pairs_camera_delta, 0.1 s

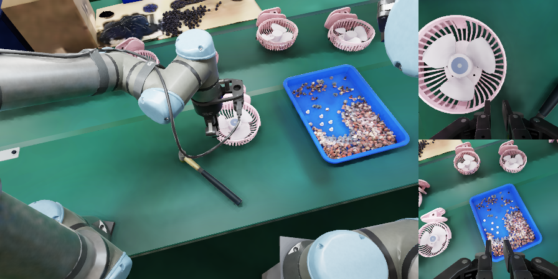R 337 -193 471, 11 6 99, 99 7 -12, 19. L 18 -25 764, 17 53 83, -1 84 -54, 20. Camera 738, -7 -52 -85

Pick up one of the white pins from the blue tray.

R: grip=+1 | L: position x=-48 y=-14 z=+3 rotation rx=-6.0 ry=+10.0 rz=-4.9 grip=+1
